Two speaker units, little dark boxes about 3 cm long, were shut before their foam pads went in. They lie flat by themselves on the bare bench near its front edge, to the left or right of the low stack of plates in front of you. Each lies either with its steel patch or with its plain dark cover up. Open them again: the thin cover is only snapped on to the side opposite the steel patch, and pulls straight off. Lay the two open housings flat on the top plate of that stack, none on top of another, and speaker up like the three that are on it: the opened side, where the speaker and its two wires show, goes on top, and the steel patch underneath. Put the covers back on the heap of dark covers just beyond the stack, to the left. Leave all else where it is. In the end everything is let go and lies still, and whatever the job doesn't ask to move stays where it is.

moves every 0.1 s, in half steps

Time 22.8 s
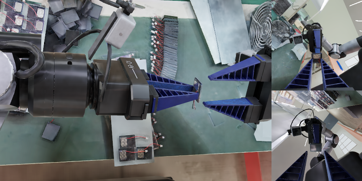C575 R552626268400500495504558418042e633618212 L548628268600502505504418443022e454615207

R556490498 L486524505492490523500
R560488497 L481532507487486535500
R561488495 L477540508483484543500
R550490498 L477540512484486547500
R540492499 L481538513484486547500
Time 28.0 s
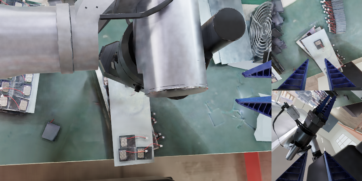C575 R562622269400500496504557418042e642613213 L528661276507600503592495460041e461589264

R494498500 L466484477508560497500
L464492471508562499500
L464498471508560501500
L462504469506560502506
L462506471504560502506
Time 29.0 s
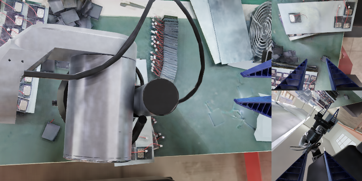C575 R562622269400500496504558418042e642613213 L508663262507600503502503400048e443578255

L460516469499558510500
L456526467497552510500
L452534466495548510500
L456552467496526506500
L462566471
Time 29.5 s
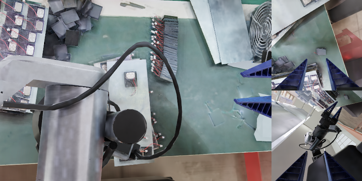C575 R562622269400500496504558418042e642613213 L498672255501600501465501406048e440578251

L474558478
L487544487
L498522498
L498508498
hold
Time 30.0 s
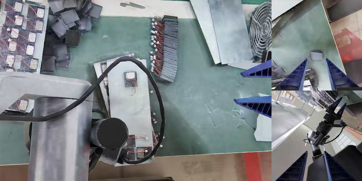C575 R562622269400500496504558418042e642613213 L496679253501600500465500406048e439581248

hold
L498506500
L498512500
L498510500
L500510498500502500500
L500512500
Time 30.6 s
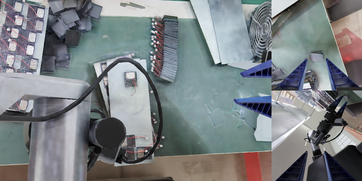C575 R562622269400500496504558418042e642613213 L496681253501600500465500406048e439582248

L498510498
L498508500500500502495
L500510500500500502495
L500508500500500500494
L498506498
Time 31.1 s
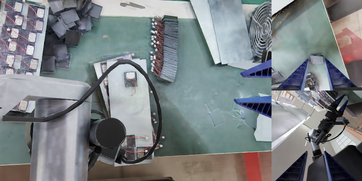C575 R562622269400500496504558418042e642613213 L496683253501600500464500407042e440584248

L498506500
L496506500
L498506500
L500506498
L500500500
hold
L500498500
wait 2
L500496500
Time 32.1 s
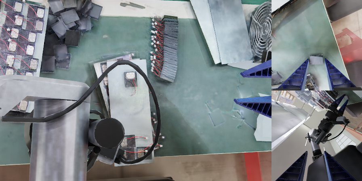C575 R562622269400500496504558418042e642613213 L496683253500600500464500407041e440584248

L500496500500500500495
L500498502500500500495
L500498502500500500491
L500498502500500500491
L500500500500500500491
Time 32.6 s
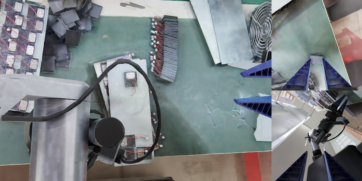C575 R562622269400500496504558418042e642613213 L496683253501600500464500407030e440583248

L500500500500500500491
L500500500500500500491
L500500500500500500495
L500500500500500500495
L500500500500500500495
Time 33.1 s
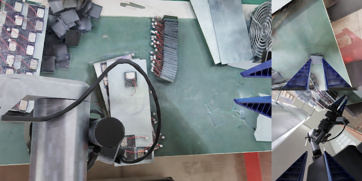C575 R562622269400500496504558418042e642613213 L496683253501600500464500407028e439582248

L500500500500500500505
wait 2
R498502500 L502472500498498498500
R494502502 L504446500498496496500
R488504501 L515430507488486479500
R484506499 L522428506475474464500
R484506499 L524428522475466460500
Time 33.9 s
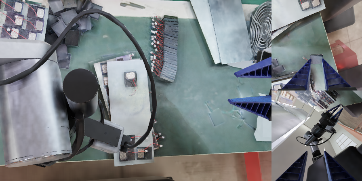C575 R559623269400500496504557418042e641614213 L499668252520597486476491403029e433570245

R484504499 L528434522473466462500
R484504499 L534438523473466462500
R484506499 L538442525475466462500
R484506499 L542448523473466462500
R484506501 L546450524471466462500
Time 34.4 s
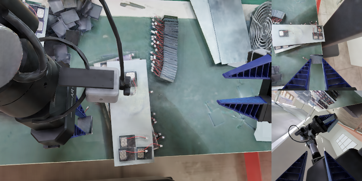C575 R555625269400500496504557418042e639615213 L511652256559577474498469405028e429563238

R484506501 L548454526471466462500e496538480
R484504499 L552458524471466462500e498554476
R486506499 L554460522469466460500
R486506499 L554462522469468462500
R484506501 L556462522469468462500
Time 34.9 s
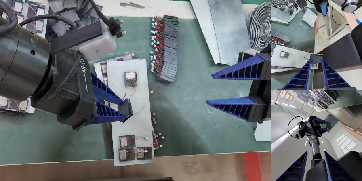C575 R552626268400500496504557418042e637616213 L525640262588543479508443418028e429575233

R484506501 L559462521469468460500e513580459
R484506499 L557462520469466460500
R484506499 L556460522469466460500
R486504499 L547468518474472468500
R490504499 L537476513480478474500e528566448
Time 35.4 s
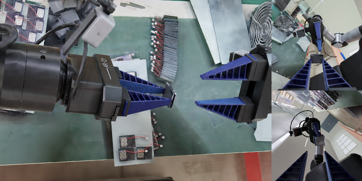C575 R548627268400500496504557418042e635617213 L539630267600508498505422438028e433591225

R494502500 L525482510487486481500e528558452
R494502502 L517484507491488485500
L506494506494494494500
hold
hold
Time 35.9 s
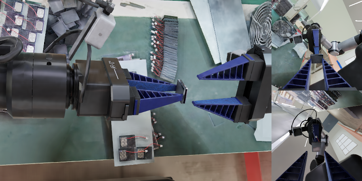C575 R547628268400500496504557418042e635618214 L542628268600500504502419442028e437599219

hold
hold
R486500497500500500495
R470498494500500500495
R477496492
R488498495500498500494
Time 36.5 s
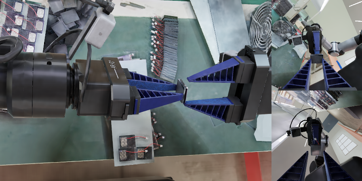C575 R543628268400500495504558418038e633618213 L542628268600500504502418442028e437599219

R490500499498500500494
R492498499
R496498498
R498500500500500500494
R500500500500500500494
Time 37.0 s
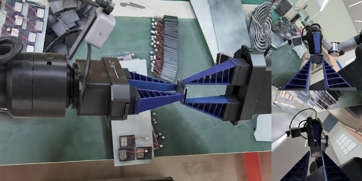C575 R542627268400500496504557418030e633619214 L542628268600500504502418442028e437599219

R500500500500500500488
R500500500500500500488
R500500500500500500488
R500500500500500500488
R500500500500500500494
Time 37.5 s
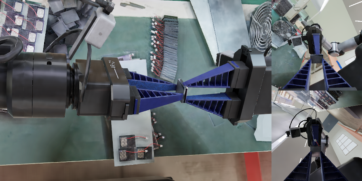C575 R542627268400500496504557418022e633619214 L542628268600500504502418442028e437599219

R500500500500500500494
R504500500500500500494
R506500500500500500504
R510500501
R512500501
R518502501
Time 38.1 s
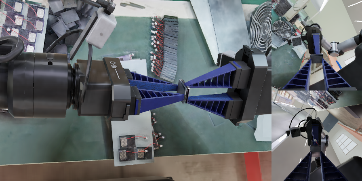C575 R543627267400500495504557418022e633618213 L543627268600499504502418442028e437599219

R520502502
R518502501
R518500501
R518502503
R514502501
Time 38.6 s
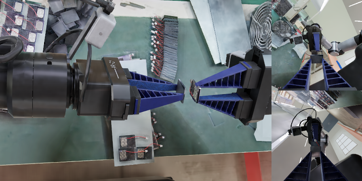C575 R547627268400500495504557418022e635618213 L542628268600500504502418442028e437598219

R508502501
R504500500
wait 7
L489508517503502514500
L477516534508506527500
L464524555515512539500e488462553
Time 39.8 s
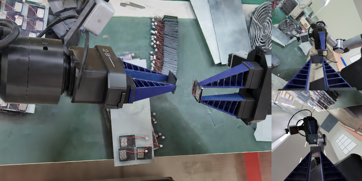C575 R548627268400500496504557418022e635617213 L539631272599514502512421440028e435593224

L453536565516514549500e491456564
L442538572520512554500
L439544564520514556500
L437550557518516556500
L438552555518516554500
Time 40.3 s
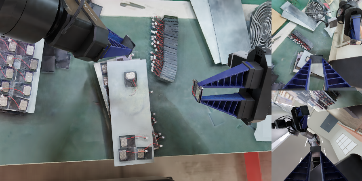C575 R548627268400500496504557418022e635617213 L523643289580559496537445426028e434581240

L436554551516514553500
L436554549516514555500
L440558548516514555500
L446564544516516553500e535506545
L455576537516516553500e543520543
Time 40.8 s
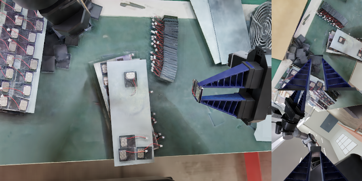C575 R548627268400500496504557418022e635617213 L506660302541591501547480414028e441577253

L466582529516514553500
L479572516513512545500
L489560507509510535500
L496546504504506520500
L500536500501504508500
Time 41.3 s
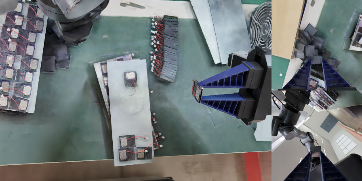C575 R548627268400500496504557418022e635617213 L502676306511599508543502410028e451582261

L498518502
L500508496
hold
hold
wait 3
L502500498500502502514
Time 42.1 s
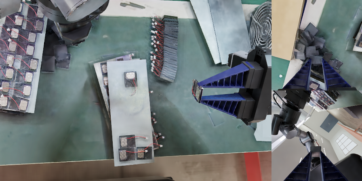C575 R548627268400500496504557418022e635617213 L501677306510599508543503410030e451583261

L502500498500500500514
L502498500500500500509
hold
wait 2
L502474498499498492500
L504448496495496486500
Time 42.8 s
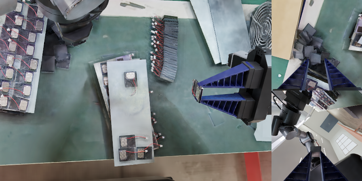C575 R548627268400500496504557418022e635617213 L502674305514599506544500410041e449582259

L515424489490492467500
L528412478486488451500
L532416470486486445500
L543424461484486445500
L554434452484486447500
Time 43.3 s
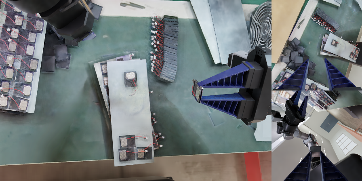C575 R548627268400500496504557418022e635617213 L512653297556583497545467417041e438577249

L558440452484486447500
L560444446482486446506e480540440
L558446446482484446506e485548435
L563446443482486444505
L563450443484486445500
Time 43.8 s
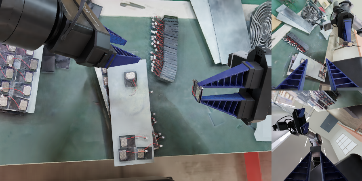C575 R548627268400500496504557418022e635617213 L528637283589545497530436430047e434586234

L563452441482486444500
L563458437482486444500
L552470444485488455500
L542480451487490465500
L529486468492494475500e536552445
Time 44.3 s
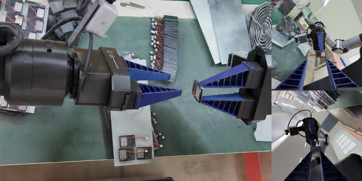C575 R548627268400500496504557418022e635617213 L542628270600506503506420441047e438600218

L520494477493496481500e536546453
L519498493497496492500
L524502500
L526498500500500500495
L522498498500500498495e520520496
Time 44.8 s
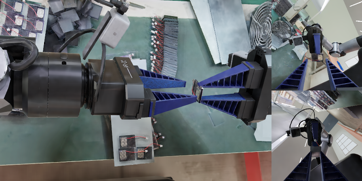C575 R548627268400500496504557418022e635617213 L547628268600500505503418442045e443607214

L514500497500500500493e519520491
L508498501
L504498500500500500491
L502500500500500500491
L502500500500500500491
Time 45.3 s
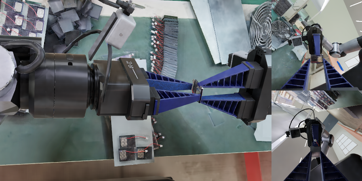C575 R548627268400500496504557418022e635617213 L549628268600500505503418442032e446609213

L502500500500500500491
L502500500500500500491
L502502500500500500491
L500502500500500500495
L500500500500500500495
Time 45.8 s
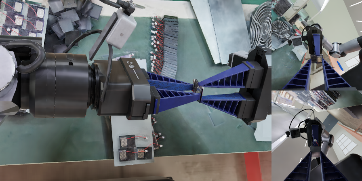C575 R548628268400500496504557418022e635617213 L549628268600500505503418442028e446609213

L500500500500500500495
L500500500500500500505
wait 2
R500500500500500500516
R500500500500500500516
R500500500500500500512
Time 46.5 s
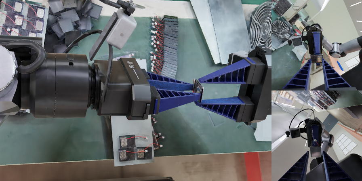C575 R548627268400500496504557418036e635617213 L549628268600500505503418443028e446609213

hold
hold
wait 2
R518500501 L496500500
R536500503 L492500499
R554498502 L479526508
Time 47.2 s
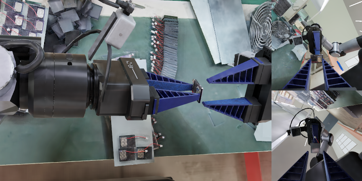C575 R552627267400500495504557418037e637616213 L548628268600500504503419442028e445608213

R560490499 L468554520
R564488497 L469564518490492519500e503502490
R562488499 L471562508483486537500e473476480
R552490500 L476546496483484545500
R542492499 L483542489482482551500
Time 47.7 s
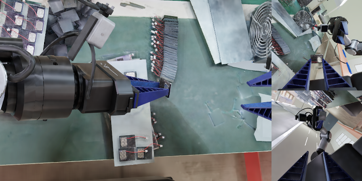C575 R566623266400500495504557418037e643612211 L540644271595529514532417455028e440603212

R530496498 L490536479482484551500
R522498500 L494532475480486551500
R512500501 L494534479480484553500
R506500502 L491538483480482557500
R504500502 L489544487477476564500
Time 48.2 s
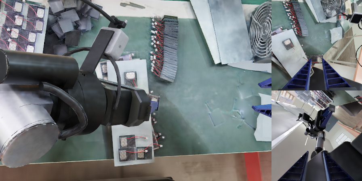C575 R569623266400500495504557418037e645611210 L537654266572567515568432474028e435594222

L488546495479472569500e569572567
L488546501479472569500e594580587
L494540502481476563500e611568599
L498538498482482557500
Re510492505 L496542496480484553500
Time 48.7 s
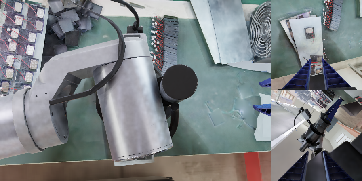C575 R570623266400500496504558418037e645611210 L535666264522597508597477502028e457608242

Re510492505 L496536500483486545500
R498504498 L496530502485488537500e571488566
L496528500492492521500e534478549
L494528504499498510500
L496518500
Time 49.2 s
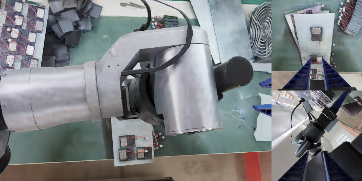C575 R570623266400500496504557418037e646610211 L534673264500600501599499510028e471608253

L498506502e499494508
Le499492508
hold
hold
hold
L498506500
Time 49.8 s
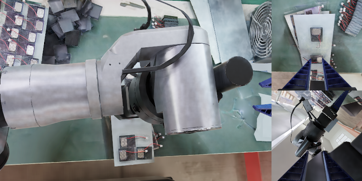C575 R570623266400500496504557418037e646610211 L534674264500600501599499510028e471607254

L498510500
L500508498e496480520
L500506498e496474526
L498504504
L498506502
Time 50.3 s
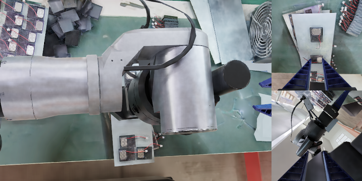C575 R570623266400500496504557418037e646610211 L534675264501600501599499510028e470604257

L500500500
hold
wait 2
L500500500500500500514
L500498500500500500514
L500498500500500500510
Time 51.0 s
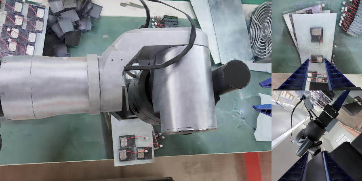C575 R570623266400500496504557418037e646610211 L534675264500600501599500511041e470604257

Le497488510
Le497488510
hold
hold
hold
L498478500
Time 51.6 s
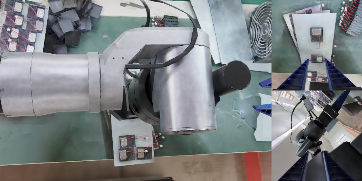C575 R570623266400500496504557418037e646610211 L534674264500600500599500511042e468602258

L494454500
L480428502501500488500
L466414501502500478500e412434501
L446418500502500472500e380422475
L436424501504500470500
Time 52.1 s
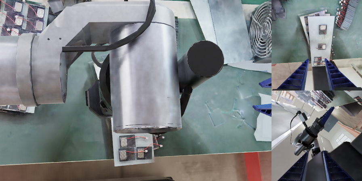C575 R570623266400500496504557418037e646610211 L525656264516599501598484510042e452590256

L440448497502498476500
L454464496501500482500
L478484496501500490500
L494496500
hold
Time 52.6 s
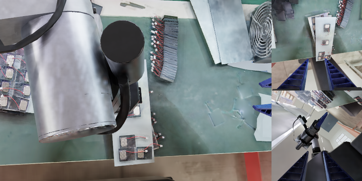C575 R570623266400500496504557418037e646610211 L517650263526596502596474510042e437581245

hold
hold
hold
hold
hold
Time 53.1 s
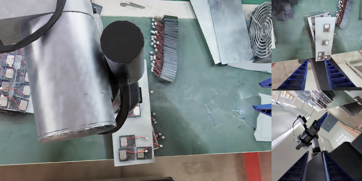C575 R570623266400500496504557418037e646610211 L517650264526596502596473510042e437581245

hold
hold
hold
hold
hold
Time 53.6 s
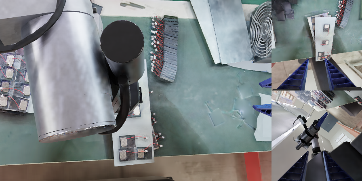C575 R570623266400500496504557418037e646610211 L517650264526596502596473510042e437581245

done
